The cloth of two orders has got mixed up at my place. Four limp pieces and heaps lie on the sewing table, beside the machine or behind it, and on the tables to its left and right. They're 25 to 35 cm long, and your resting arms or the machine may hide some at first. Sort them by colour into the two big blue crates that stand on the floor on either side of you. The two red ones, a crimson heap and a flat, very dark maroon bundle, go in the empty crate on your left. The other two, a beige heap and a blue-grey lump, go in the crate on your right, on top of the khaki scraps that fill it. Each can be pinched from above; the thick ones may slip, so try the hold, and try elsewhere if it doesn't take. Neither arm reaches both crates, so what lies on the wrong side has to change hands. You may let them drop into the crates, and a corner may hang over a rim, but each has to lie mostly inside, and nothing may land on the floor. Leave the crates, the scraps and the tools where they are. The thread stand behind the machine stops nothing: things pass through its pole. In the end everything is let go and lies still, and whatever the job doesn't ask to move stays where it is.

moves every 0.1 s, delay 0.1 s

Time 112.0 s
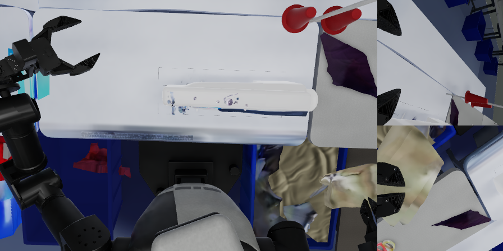C602 R661758128506583556560452564009e582702077 L445718268575553540547500412091e401708163

R474562474492503505491
R473563474492503505491
R473562475492503504491
R470562467490502505491e499478484
R469562467490502506491
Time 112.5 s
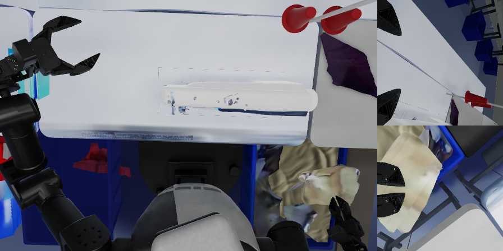C602 R648790114503590543566466567009e577701075 L445718268575553540547500412091e401708163

R477550476492502504491
R482540484494502503491e504500500
R488526490497501502491e506494497
R490516491497500502491
R497506495
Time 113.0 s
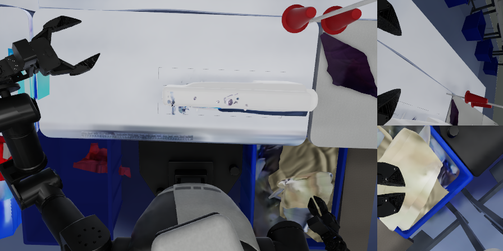C602 R640809105500594534570476568009e577700075 L445718268575553540547500412091e401708163

hold
hold
hold
hold
hold
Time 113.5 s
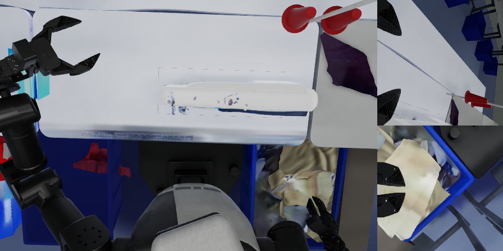C602 R640810105500594533570476568009e577700075 L445718268575553540547500412091e401708163

R500500500500499500540
R500500500500500500540
R500500499500500500540
R499501498500500500531
R499501498500500500518
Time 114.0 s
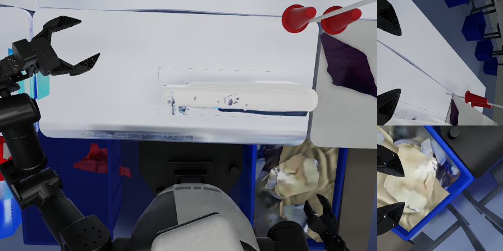C602 R640809106500594534570476568055e578700075 L445718268575553540547500412091e401708163

R499501499499500500510
hold
hold
hold
hold
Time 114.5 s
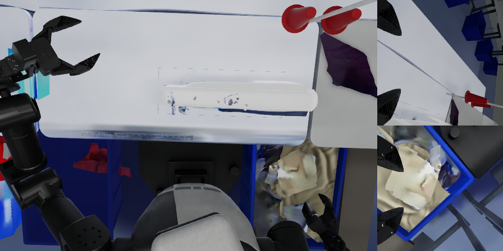C602 R640809105500594533570476568064e578699075 L445718268575553540547500412091e401708163

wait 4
R502496504501501501500
R504491507
R511480517501503503500
R515471525502505505500e513483492
R521460536503507507496e519477490
R520453538502507509500
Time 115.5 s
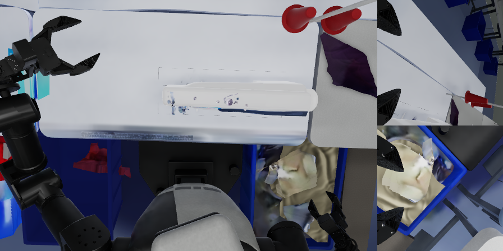C602 R646798115495593536578481560064e581696073 L445718268575553540547500412091e401708163

R522449546504508509494
R525447549504509509500e526484500
R523451556504509509495e531485503
R517456559503508509500
R511465564506513506500
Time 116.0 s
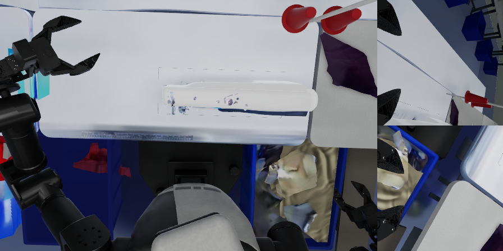C602 R656774139485589543590494543057e592692074 L445718268575553540547500412091e401708163

R509470569509516503500
R502479571509517503500
R499483574509517502500
R495487576509516502500e508527523
R494488576509516503500e509530530
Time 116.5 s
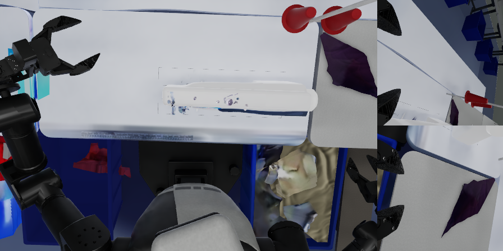C602 R659765173498582558600496509056e596702084 L445718268575553540547500412091e401708163

R492492575509517503500
R492494576510518503500
R489499576508520501500
R489503575506522500500
R484508576505522500500
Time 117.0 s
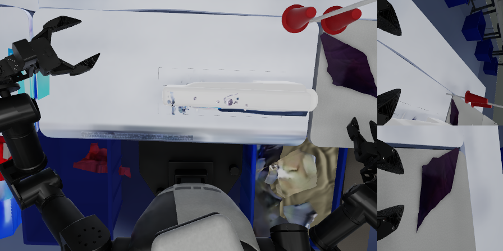C602 R658765208521576562595498470056e593720108 L445718268575553540547500412091e401708163

R484512574504523500500
R483513564504519501500
R485511554504516501500
R492508535502511500500
R491505525502506501500
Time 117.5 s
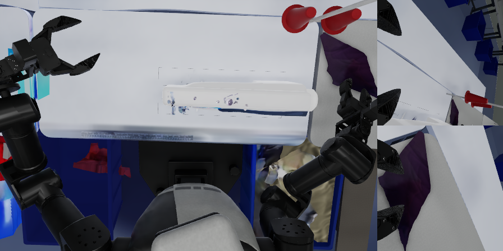C602 R653772235541573555580499440056e579733139 L445718268575553540547500412091e401708163

R499501510501504500500e498500507
R498501504e504500499
R502500499
R502500499
hold
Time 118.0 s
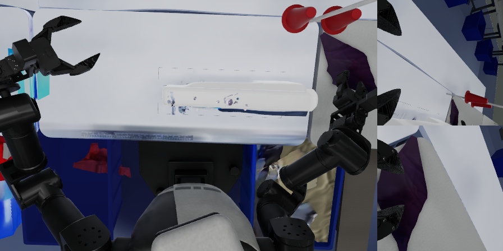C602 R653772237543572554578500438056e577732145 L445718268575553540547500412091e401708163

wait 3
R502504501499500501500
R502507503497501502500
R504514508494503505500
R507518513492504507500
R509522516491505509500e523487540
R510524517490506510500e525482543
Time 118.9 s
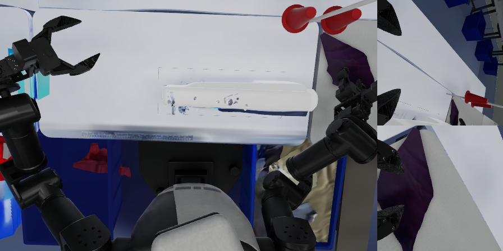C602 R655782240538582542575500433056e582730154 L445718268575553540547500412091e401708163

R508520513492504508500
R503514511495502506500
R503514507496501504500
R504516506497500503500
R503513505497500502500
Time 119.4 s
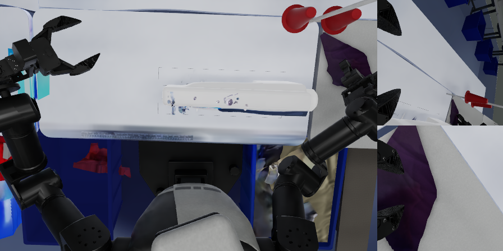C602 R659791244531590531571500430056e590724166 L445718268575553540547500412091e401708163

R501510504498500502500
R501503504499500501460
R500500502500500500460
R499501500500500500460
R498502499499500500471
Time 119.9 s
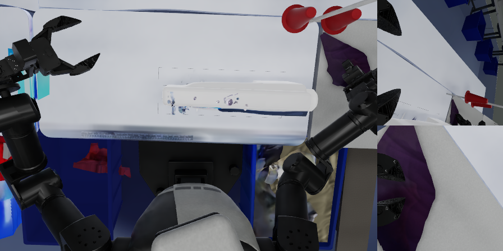C602 R660793246530590530571500430017e593722169 L445718268575553540547500412091e401708163

R498502498499500500483
R497502499500499501495e503500497
R497502500
R499502498
hold
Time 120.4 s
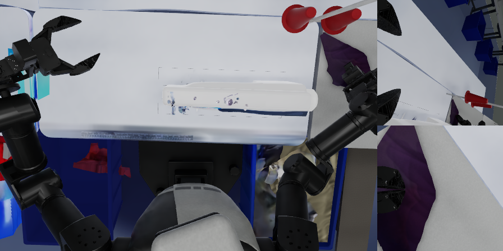C602 R659793245529591531572500430000e593722168 L445718268575553540547500412091e401708163

hold
hold
hold
hold
hold
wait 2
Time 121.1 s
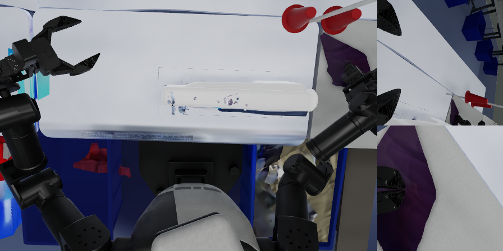C602 R659794245529591530572500430000e593722168 L445718268575553540547500412091e401708163

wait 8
R500500500500500500540
R500500500500500500540
R500500501500500500539
R499500502500500500521
R500499502500500500509
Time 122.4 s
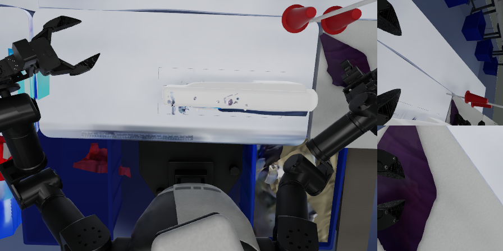C602 R659794245529591530572500430043e593722168 L445718268575553540547500412091e401708163

R500499502
R500499502
R501499501
hold
R501500501
R501501501
R500502500
R500502500
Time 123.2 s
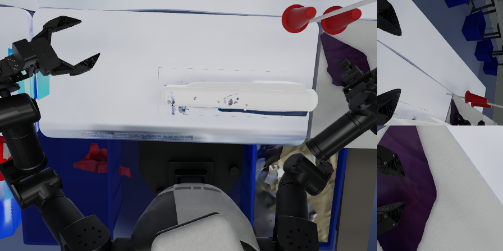C602 R659794245529591530572500430046e593722168 L445718268575553540547500412091e401708163

R500502500500500500460
R500502499500500500460
R500503497499500500463
R500503496499501500482
R501503496
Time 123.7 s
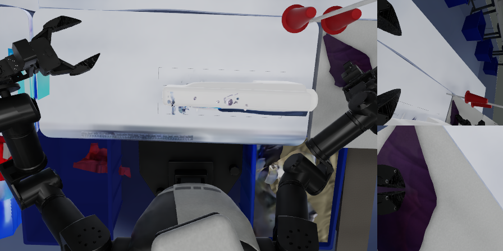C602 R659794246530591530572500430000e593722168 L445718268575553540547500412091e401708163

R500502497
R500502498
R500502498
R500501498
R500501498
R500501498
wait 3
R500499499500500500514
R500497499500500500510
R497497501498500502524
R495497505496500504518
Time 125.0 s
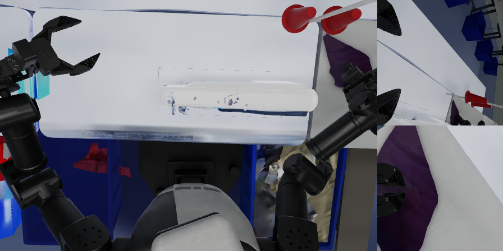C602 R659794244529591528571499430013e593721169 L445718268575553540547500412091e401708163

R495500507498499504513
R497502508500499502505
R498503506
R497503504e504501496
R497503502501499500475e503501495
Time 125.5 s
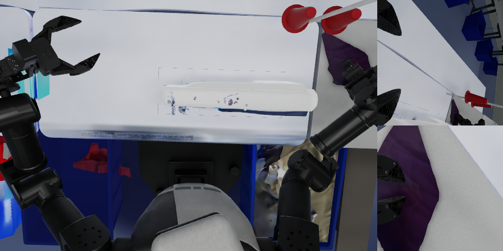C602 R659795246527593526571499429025e595719172 L445718268575553540547500412091e401708163

R497503501501499500475
R497503500500500501482
R496504499
R496503499
R496503499
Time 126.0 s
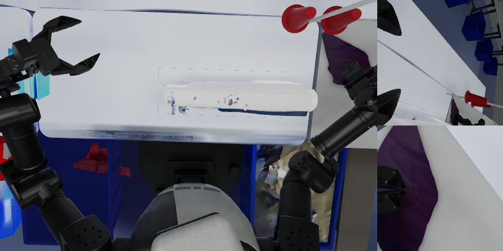C602 R659795246527593527571500430000e596719170 L445718268575553540547500412091e401708163

R496503499
R496503499
R496503499
R496503499
R496503499
R496503499
R496503499
R496503499
R496503499
R496503499
R496503499
R496503499
R496503499
R496503499
R496501499500497500514
R496499498501495500506
R495493497504490498509
R495488497506485497506
R498482495507481495516
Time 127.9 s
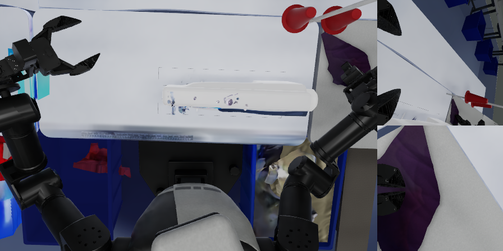C602 R656793245523591534580502440009e599721162 L445718268575553540547500412091e401708163

R501478495508480493513
R500482495507483493515
R497488494505485495509
R496490496503484498510e525488471
R498491497500483499506
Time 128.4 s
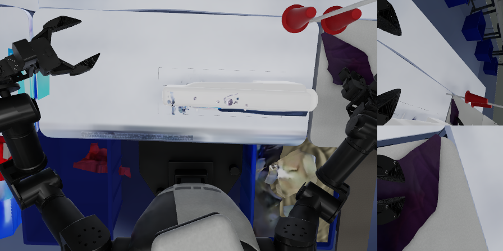C602 R655787241517586549594501466028e609720143 L445718268575553540547500412091e401708163

R499492495499479498510
R495493494499474499508
R495496488497471499513
R495497487497470498510
R494498485497470498513
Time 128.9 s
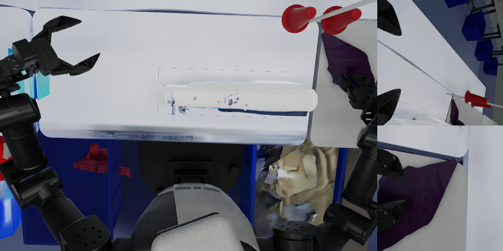C602 R653784237495587550599499511043e624706134 L445718268575553540547500412091e401708163

R493499483497470499509
R494499484497471499513
R495499485497473499509
R495498488498477499510
R496498491498481499506
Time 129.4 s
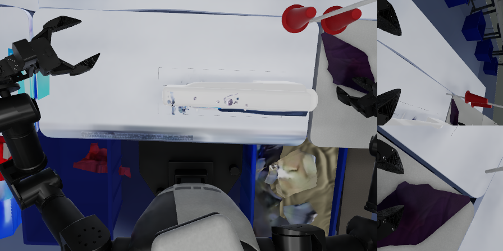C602 R650784229475589538582499557059e633694132 L445718268575553540547500412091e401708163

R496498495499487500505
R497497500500492500500
R496496502501496500500
R496496504
R496496504
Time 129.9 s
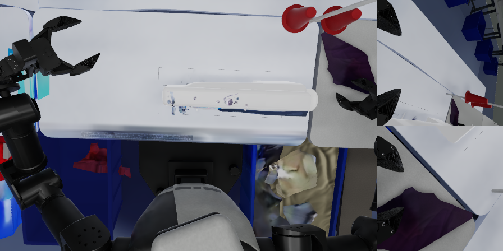C602 R650785227471590533575500566064e634692134 L445718268575553540547500412091e401708163

R496496505
R496496505
R497496504
R498498502
hold
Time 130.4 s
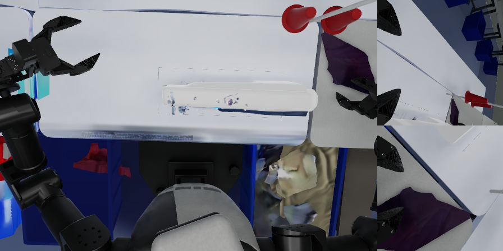C602 R649784228470589534574499567064e634692134 L445718268575553540547500412091e401708163

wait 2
R499503501499499499500
R498508502498498499500
R496517504496496497500
R495524505495495495500
R492522505497496497500
